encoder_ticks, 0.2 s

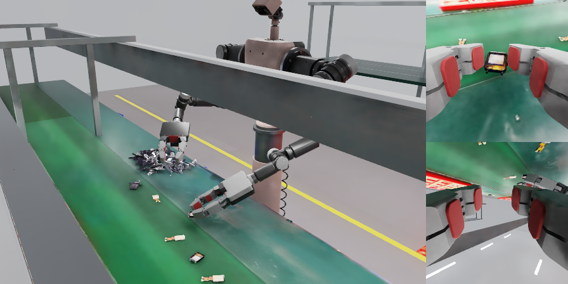R joints -89 100 -93 97 51 -64 -69, 501 -90 169, 47 80 -36, -86 51 2, 56. L joints -63 -115 105 -85 36 3 -5, 519 215 53, 85 -25 -46, -30 -95 -3, 36. Torso joints 140. Base. Camera 1075 1455 855, -43 -83 -34, -89 46 0
1034,3187,990,3149,2630,1323,1259,56,1334,740,3240,1078,2458,2080,1995,36,140,0,0,2048

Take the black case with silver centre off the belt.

1034,3187,990,3149,2630,1323,1259,55,1340,723,3237,1073,2467,2083,2000,36,140,0,0,2048
